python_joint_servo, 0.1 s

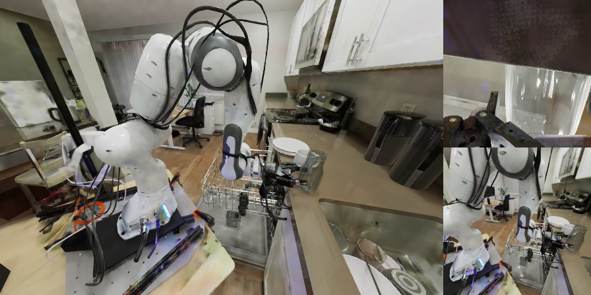R joints -53 35 34 -142 -143 74 161, 485 -353 65, 39 -90 17, 92 40 -1, 84. Camera -41 -497 405, 54 72 -45, 80 -60 0
arm.servo_j([-0.919, 0.608, 0.588, -2.484, -2.492, 1.287, 2.818])
arm.gripper.move(0.084)

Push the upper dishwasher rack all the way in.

arm.servo_j([-0.944, 0.605, 0.662, -2.541, -2.449, 1.227, 2.821])
